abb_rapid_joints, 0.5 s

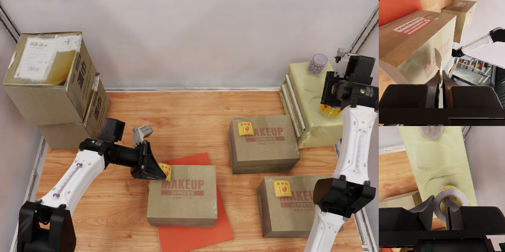R joints -15 136 154 -65 -3 -5, 547 -446 236, 66 -13 -74, -17 -99 3, 22. L joints -11 102 76 -44 60 -22, 305 84 178, -1 -88 -48, -1 -48 88, 2. Camera -6 -5 1027, 49 1 -87, 0 -100 -1
T_ROB_R: MoveAbsJ [-14.7,135.8,153.7,-65.1,-2.8,-4.6], vmax, fine, tool0;
T_ROB_R: g_MoveTo 21.9;
T_ROB_L: MoveAbsJ [-11.4,102.1,76.1,-43.9,59.8,-22.3], vmax, fine, tool0;
T_ROB_L: g_MoveTo 2.2;

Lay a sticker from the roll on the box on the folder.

T_ROB_R: MoveAbsJ [-14.8,135.8,149.8,-63.2,-2.8,-4.6], vmax, fine, tool0;
T_ROB_R: g_MoveTo 0.0;
T_ROB_L: MoveAbsJ [-11.3,101.7,74.6,-44.4,56.9,-22.2], vmax, fine, tool0;
T_ROB_L: g_MoveTo 30.3;
